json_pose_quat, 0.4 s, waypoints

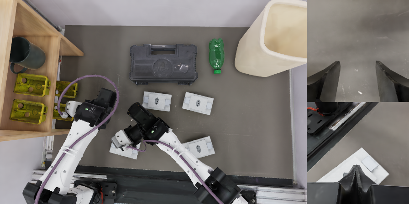R 212 177 112, -60 77 -23, 79 62 -1, 0. L 334 272 96, 8 51 -85, 99 -15 0, 51. Camera 314 -1 861, 11 6 -99, 4 -100 -6
{"right": {"position": [0.212, 0.177, 0.112], "rotation": [0.560, -0.347, -0.703, -0.268], "gripper": 0.000}, "left": {"position": [0.334, 0.272, 0.096], "rotation": [0.176, -0.730, -0.628, -0.203], "gripper": 0.051}}

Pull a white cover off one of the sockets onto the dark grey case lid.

{"right": {"position": [0.216, 0.178, 0.109], "rotation": [0.550, -0.353, -0.706, -0.273]}, "left": {"position": [0.227, 0.229, 0.102], "rotation": [-0.015, -0.773, -0.634, 0.014], "gripper": 0.050}}
